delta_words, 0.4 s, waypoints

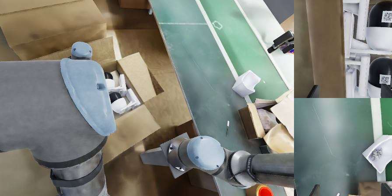R 664 381 430, -1 100 0, 99 1 16, 87. L -189 824 350, -18 97 -16, 81 23 54, 87. Camera 727, 22 90 38, 97 -24 0

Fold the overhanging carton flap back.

R right 0 tipaway 0 L right 75 down 107 near 30 tipnear 3 cw 1 tipleft 7
